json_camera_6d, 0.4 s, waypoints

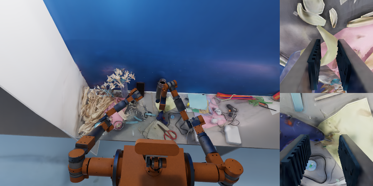R 189 114 1326, 1 55 83, 17 -82 54, 31. L -116 74 1419, -26 32 91, -59 70 -41, 17. Camera 1273, -1 -55 -84
{"right": {"position": [0.189, 0.114, 1.326], "rotation": [-0.986, -0.137, 0.099, 0.169, -0.823, 0.543], "gripper": 0.031}, "left": {"position": [-0.116, 0.074, 1.419], "rotation": [0.767, 0.642, -0.010, -0.588, 0.696, -0.412], "gripper": 0.017}}

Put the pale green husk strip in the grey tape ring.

{"right": {"position": [0.189, 0.113, 1.326], "rotation": [-0.986, -0.138, 0.099, 0.169, -0.823, 0.543], "gripper": 0.030}, "left": {"position": [-0.162, 0.179, 1.325], "rotation": [0.826, 0.563, 0.032, -0.492, 0.747, -0.448], "gripper": 0.000}}
